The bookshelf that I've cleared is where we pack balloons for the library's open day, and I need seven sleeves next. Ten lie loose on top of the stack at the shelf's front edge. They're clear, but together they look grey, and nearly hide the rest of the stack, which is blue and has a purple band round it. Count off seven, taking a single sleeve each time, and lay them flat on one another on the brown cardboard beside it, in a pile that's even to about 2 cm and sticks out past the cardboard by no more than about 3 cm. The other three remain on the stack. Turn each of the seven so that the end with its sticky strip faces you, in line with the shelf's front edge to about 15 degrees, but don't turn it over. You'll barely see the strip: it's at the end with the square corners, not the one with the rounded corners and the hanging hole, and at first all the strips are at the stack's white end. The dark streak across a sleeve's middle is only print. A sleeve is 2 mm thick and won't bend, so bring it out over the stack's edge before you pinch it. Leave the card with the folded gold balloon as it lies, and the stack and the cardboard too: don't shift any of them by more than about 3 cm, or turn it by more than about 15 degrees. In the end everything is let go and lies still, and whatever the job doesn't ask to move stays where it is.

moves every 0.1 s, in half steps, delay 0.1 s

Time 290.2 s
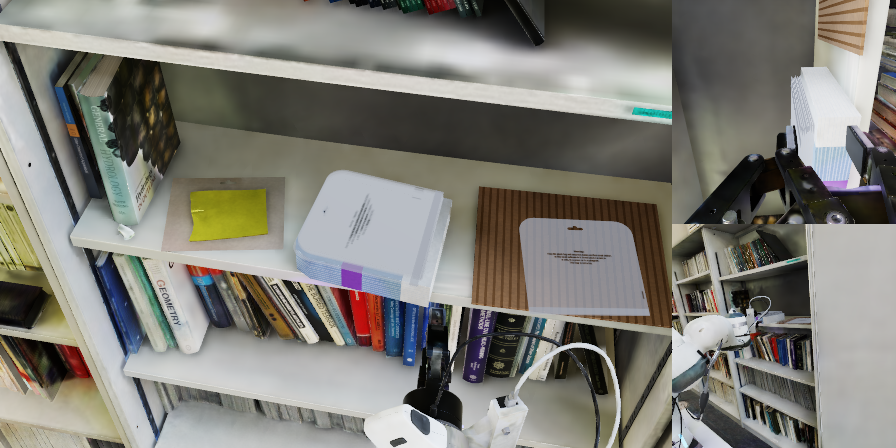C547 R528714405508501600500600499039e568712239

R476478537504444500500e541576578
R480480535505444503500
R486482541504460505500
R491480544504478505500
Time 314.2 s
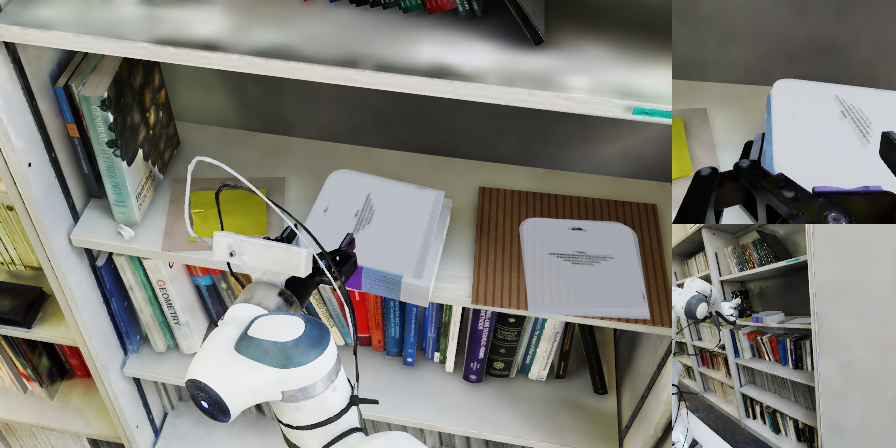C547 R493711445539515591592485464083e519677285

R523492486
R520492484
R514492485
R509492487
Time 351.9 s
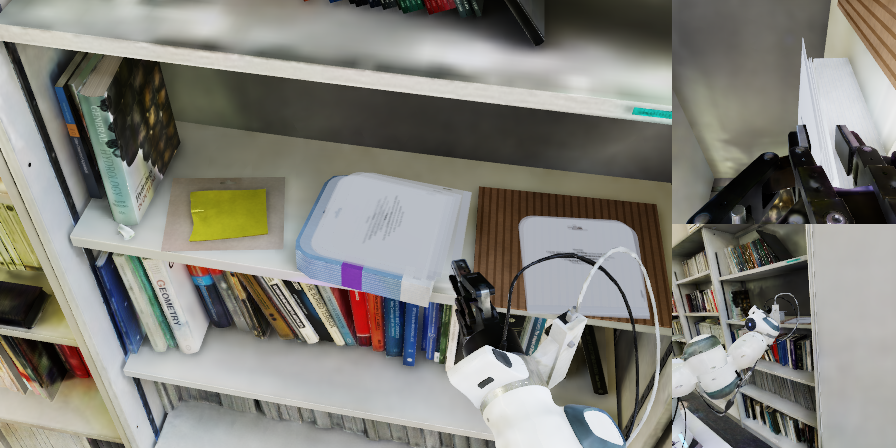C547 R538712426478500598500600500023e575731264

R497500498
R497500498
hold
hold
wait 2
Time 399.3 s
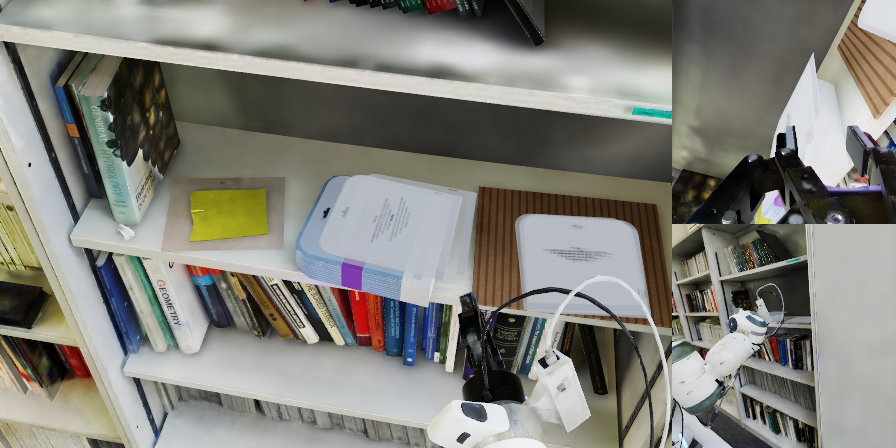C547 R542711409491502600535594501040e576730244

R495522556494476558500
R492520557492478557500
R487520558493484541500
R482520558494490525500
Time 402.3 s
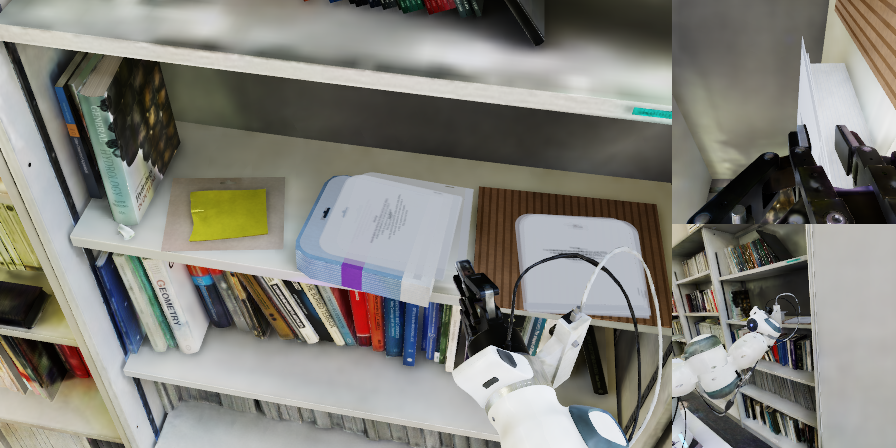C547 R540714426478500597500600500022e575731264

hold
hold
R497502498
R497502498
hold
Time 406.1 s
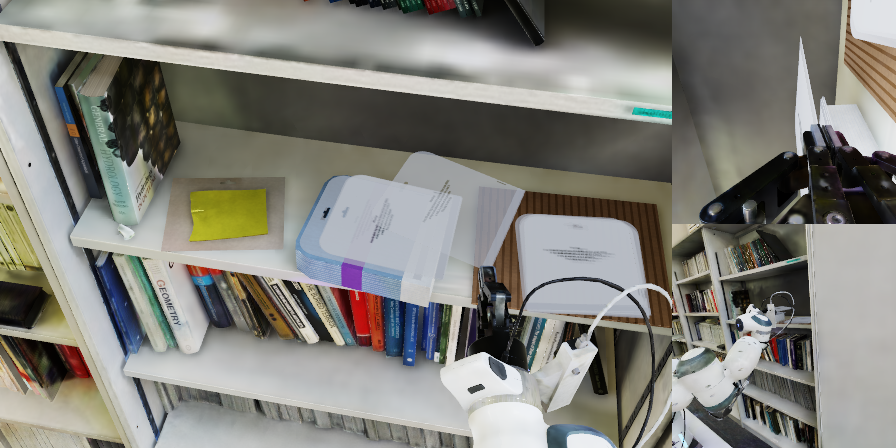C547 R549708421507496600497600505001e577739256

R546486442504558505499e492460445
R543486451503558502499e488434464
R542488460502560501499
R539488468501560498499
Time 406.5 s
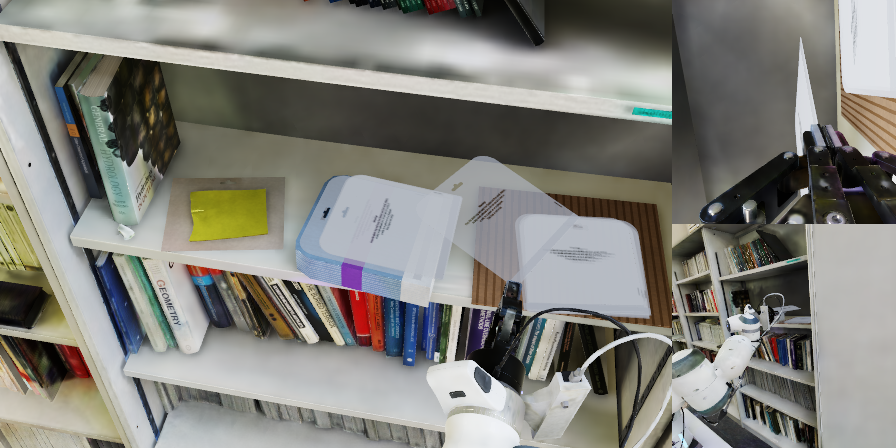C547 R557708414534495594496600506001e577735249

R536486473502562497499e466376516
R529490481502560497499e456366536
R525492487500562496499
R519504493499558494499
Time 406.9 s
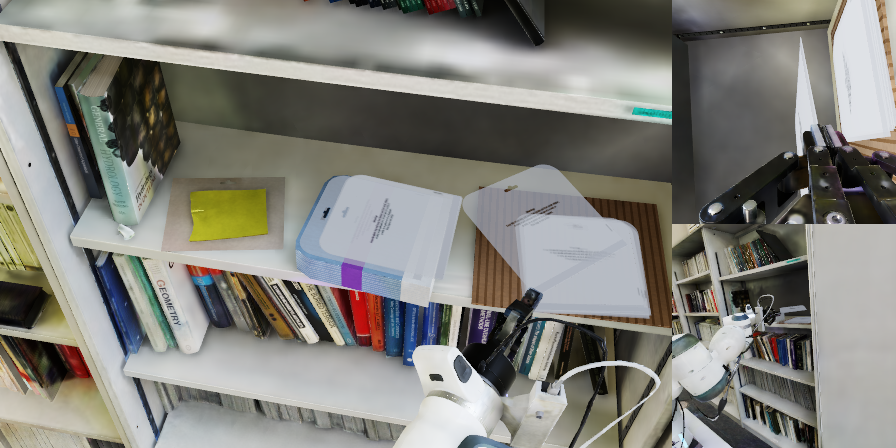C547 R563709411560495580497600508001e574724252

R512514496498552496499e438378572
R512520500498544499499e435392568
R514514500498532499499
R515506495498530496499
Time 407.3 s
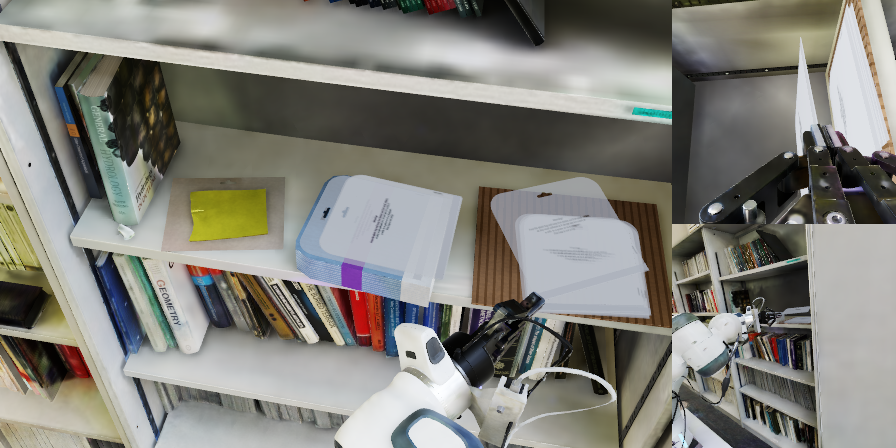C547 R564711411576495565500600509001e568710261

R513508494497530498499e449434543
R513516494497530501499e449442550
R507518497497532501499
R504514498497528501499
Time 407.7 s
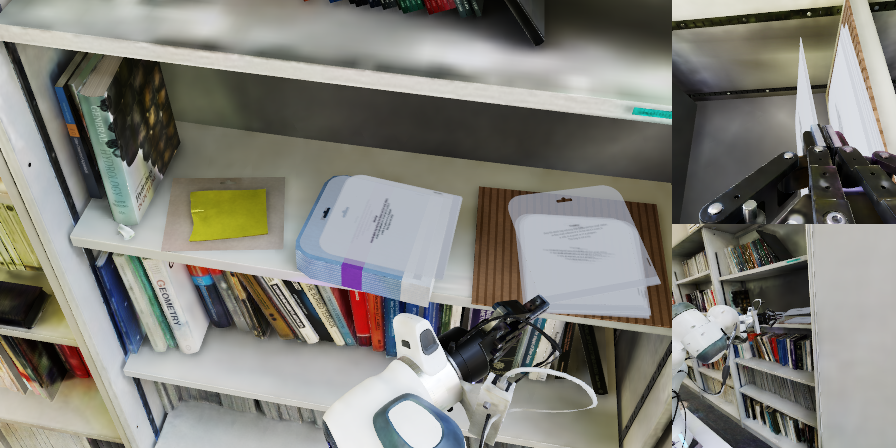C547 R567713411583494555501600509001e562703266

R501508498496522500499
R499506497494514501499
R503506495494510501499
R505510492495510504499
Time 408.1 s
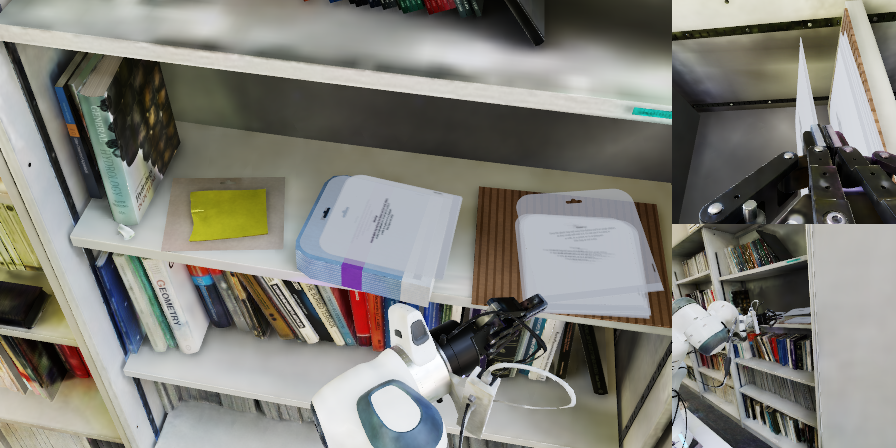C547 R566713412587492549504599510001e558699271

R505512492495508504499
R503512492495508504499
R499508494496506502499
R497506498
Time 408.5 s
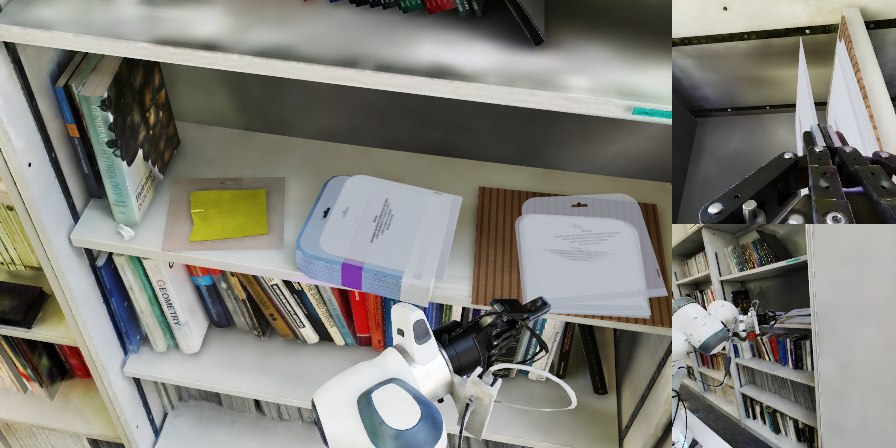C547 R567714411588494547503600509001e558699272

R497502501
hold
hold
hold
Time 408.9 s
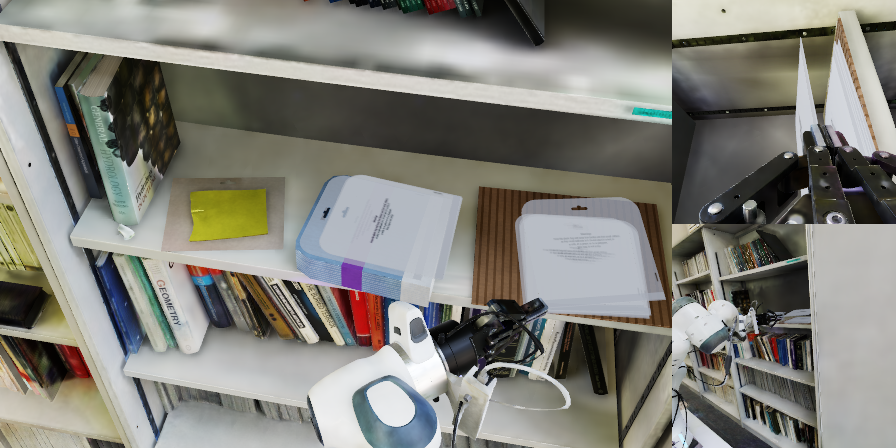C547 R567715411589494546502600508001e557698273

hold
hold
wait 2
R494524501496502500499
R489548502493504503499
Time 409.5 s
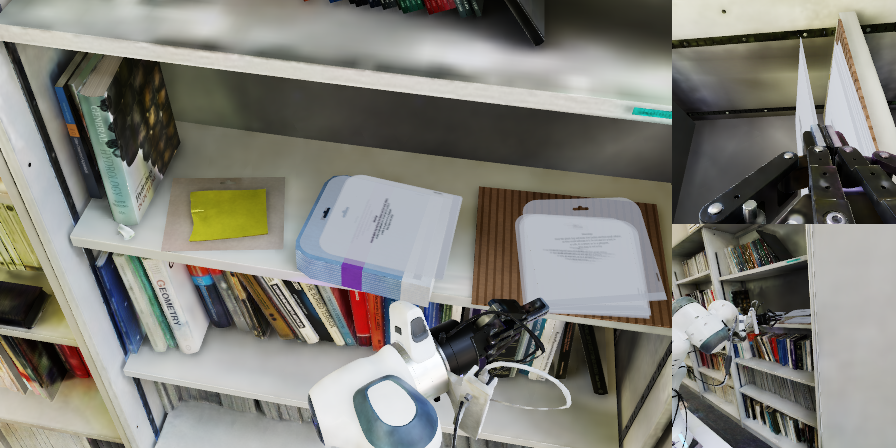C547 R567715411589494545502600508001e557699273

R486556503492504502499
R483552504492502502499
R486532503494500501517
R493516500497500501517e492494505
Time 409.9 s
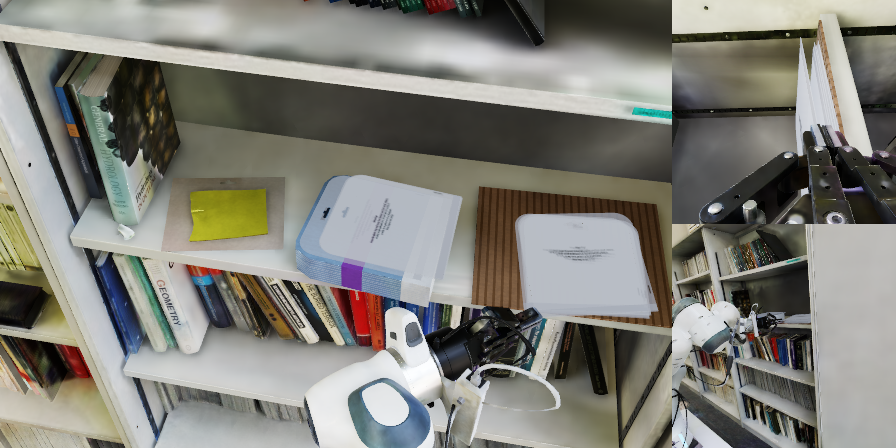C547 R566722412590497544502600503002e557699276

R497508498500500500516e494492498
R498504496500500500507
hold
hold
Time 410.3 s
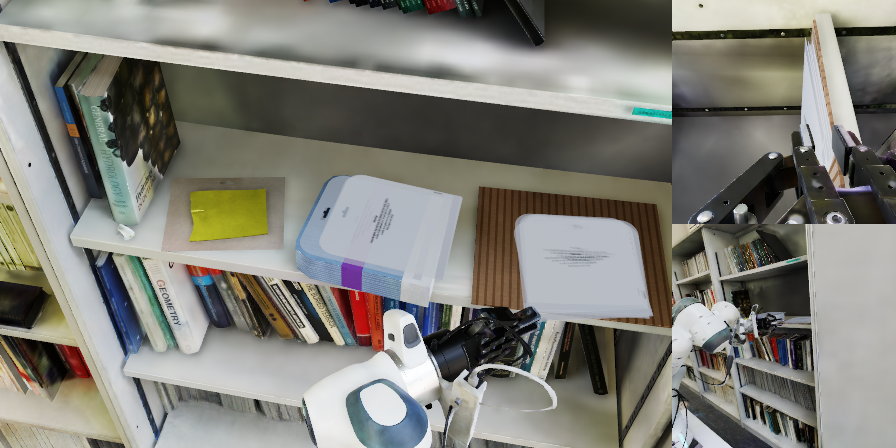C547 R565723412590498544502600502018e556699276

hold
hold
hold
hold
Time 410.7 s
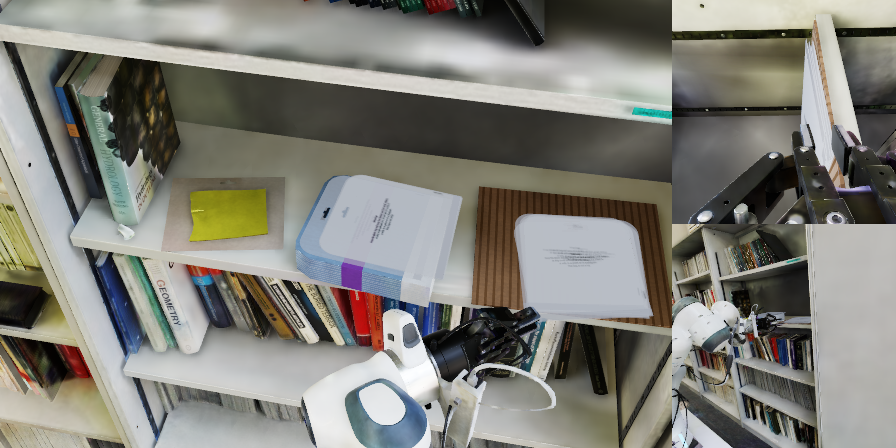C547 R565723412590497544502600501018e556699276

hold
R515502476499500502500
R529502459498500503500
R536500447
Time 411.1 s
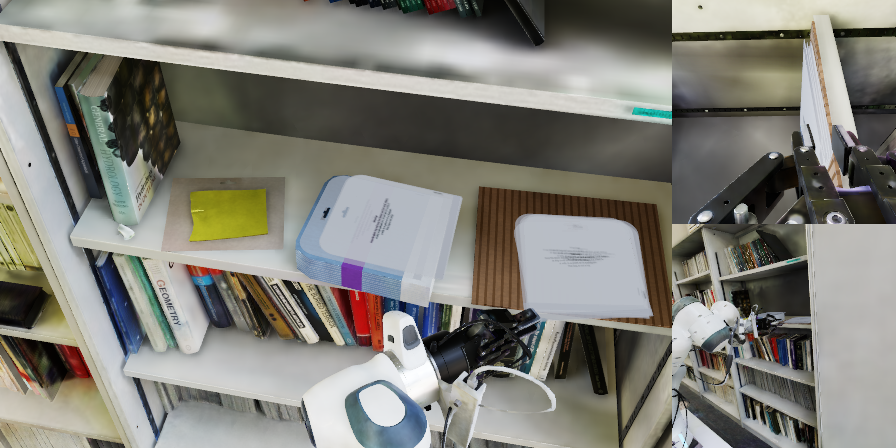C547 R566724411590498544502600501018e556698275

R527494458498498503492
R513492473498496503492
R499492494498496503483
R492492509499496502490
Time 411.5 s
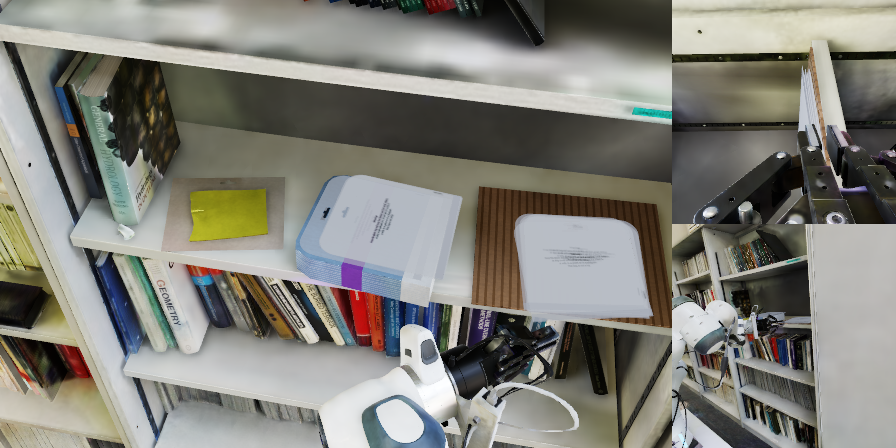C547 R571724405590499543501600501009e558698269

R492492523499496502492
R496492533
R499492539
R503492540
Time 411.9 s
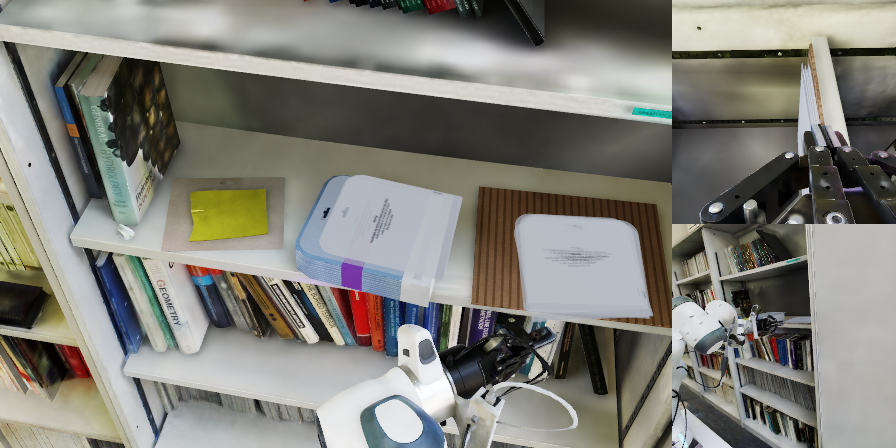C547 R570724406590499544501600501000e558697269

R504492535
R505492534
R505490534
R504490535
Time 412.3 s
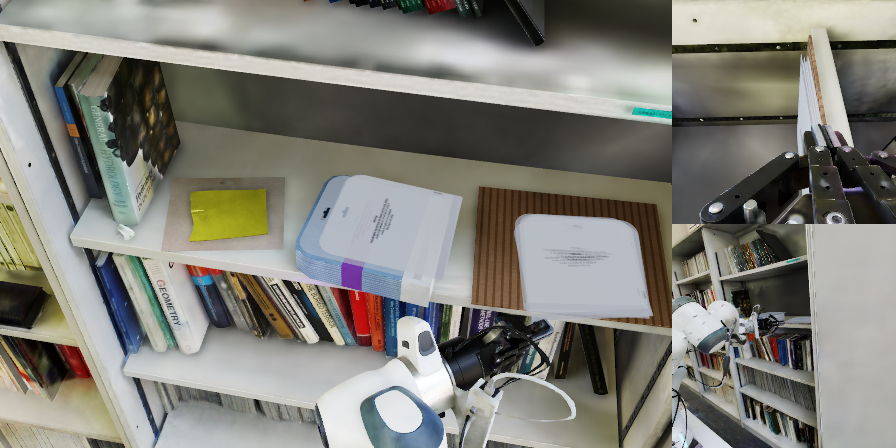C547 R570724409590500544500600501000e557698272

R504490535
R502490530
R503490525
R503492521
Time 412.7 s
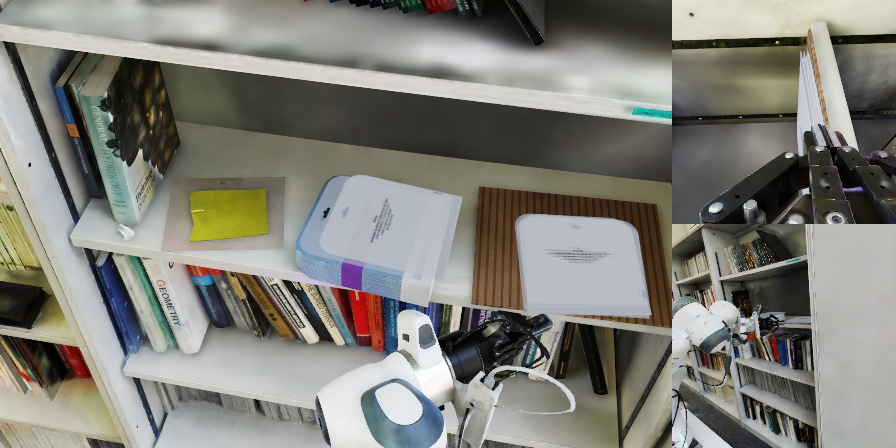C547 R570724411590500544499600501000e557698274

R503492518
R504492517
R502492515
R502492515
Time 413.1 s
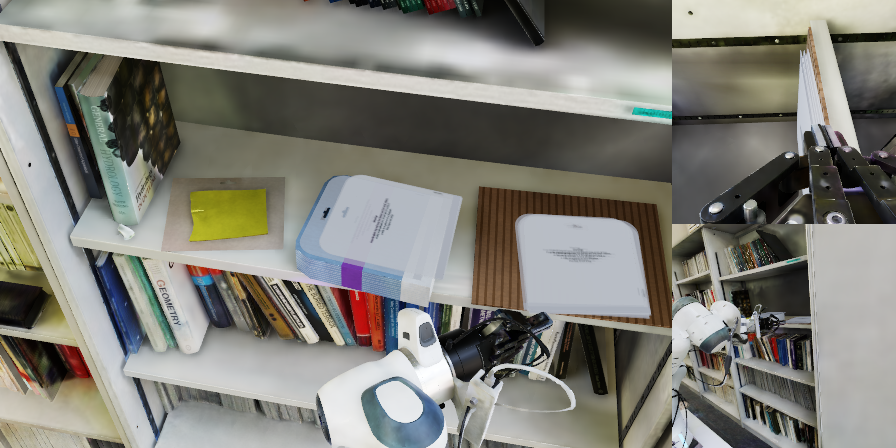C547 R570724412590500544499600501000e557698274

R501492513
R500496507
hold
hold
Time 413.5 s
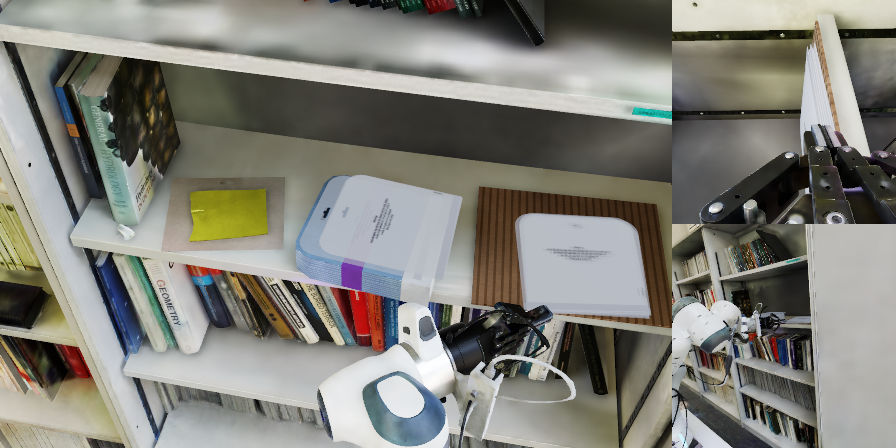C547 R570722413590499544501600500000e557699275

R501504498
R501504498
R501504498
R501504498
R501504498
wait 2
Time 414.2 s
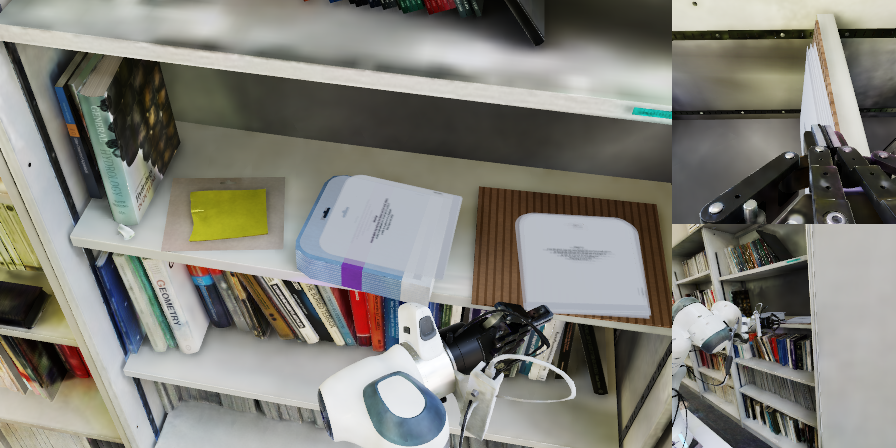C547 R570723414590499544501600500000e557699275

hold
hold
hold
hold
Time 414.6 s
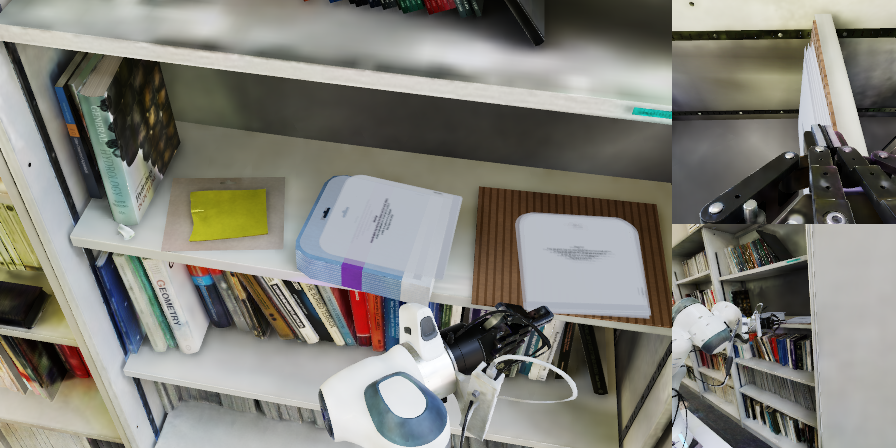C547 R571723414590500544500600500000e557699275

hold
R497498482500500500514
R495498466500500500506
R485496441
R478494419
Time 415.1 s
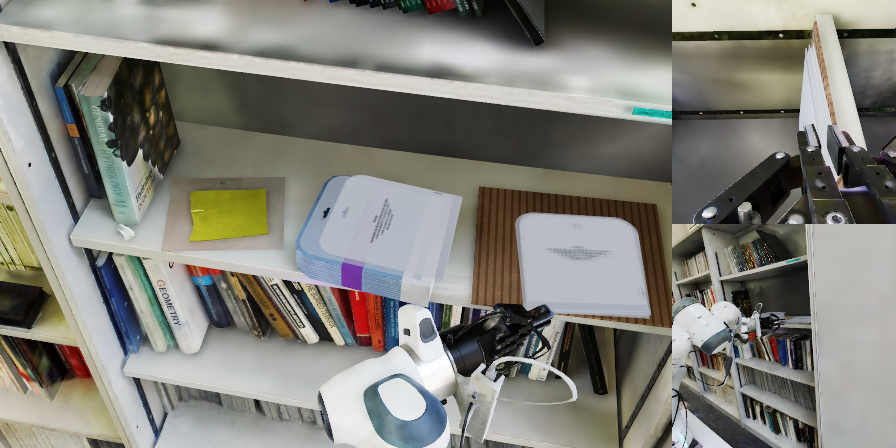C547 R570722412589499545501600500008e557699274

R465492425486496496500
R453492437473492490500
R434490458462486485540
R421490476456482484540
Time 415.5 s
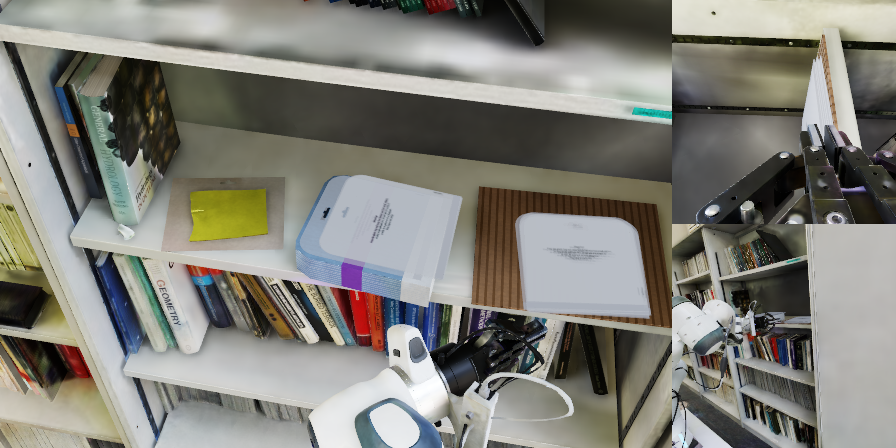C547 R565719404587499549505600494007e558697266

R411488491455482481540
R407486498456484479540
R423492501466488483540
R423492506469488482540
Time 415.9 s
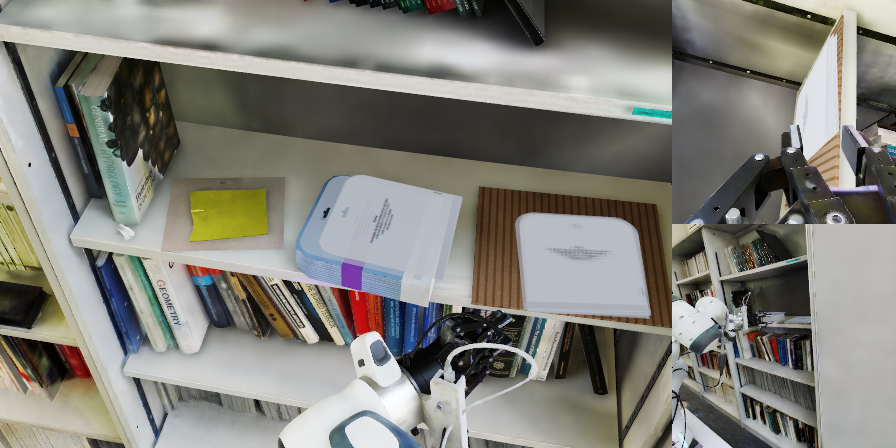C547 R552716403582502558516596475037e557695262

R420492513467488481540
R421492516469490482533
R416490520470490481525
R412488527470490481516
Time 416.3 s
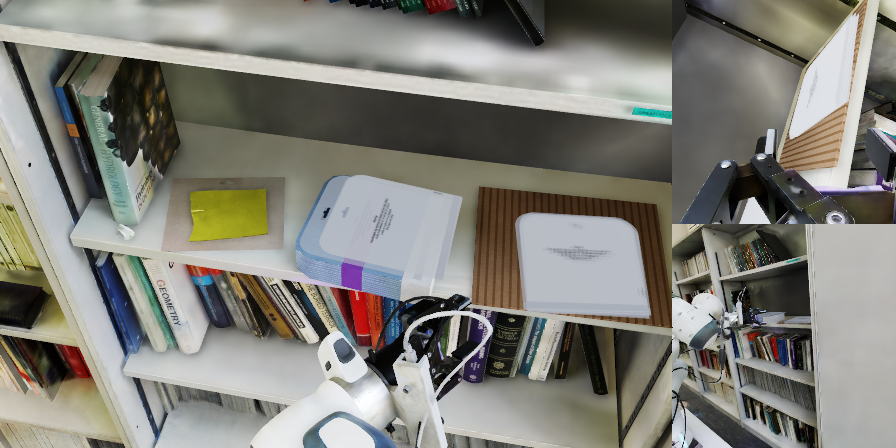C547 R540713405577503564527589463071e555693263

R417486530471490482508
R416484535471490479500
R416482539471488479500e434452529
R424484537472490480500
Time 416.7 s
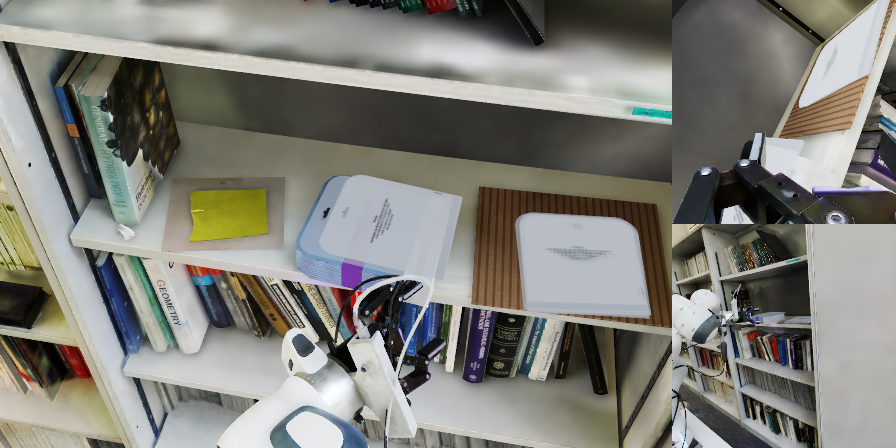C547 R528711408572505570539580455083e551690267

R424482542472490477500
R422482545471490475500
R431486541475492479500
R431490549473490476500
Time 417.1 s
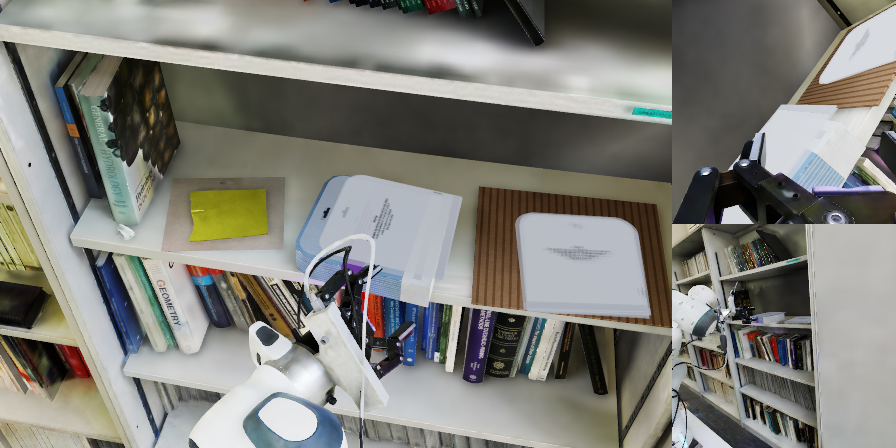C547 R516708413566506575552568449083e545686271

R431492556471488475500
R448498548475490479500
R452498553475490477500
R452498557472488473500
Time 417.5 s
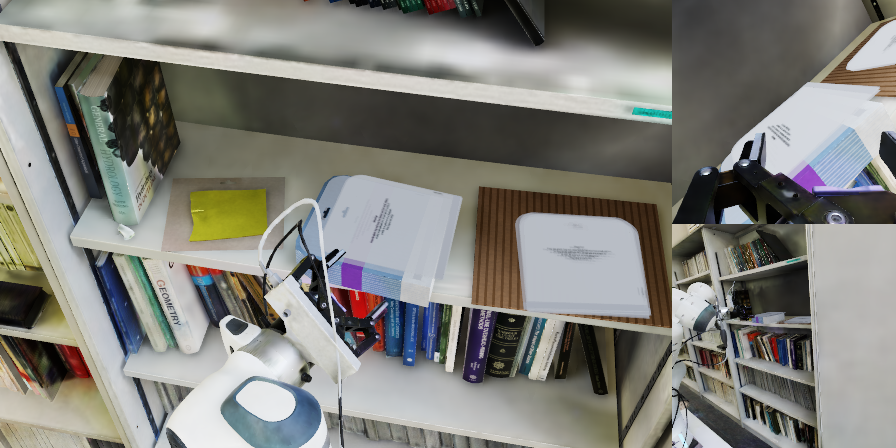C547 R506706419560508580564554446083e540684275

R454500565470484469500
R455500571469482466500
R467502571470482465500
R477504570471480463500
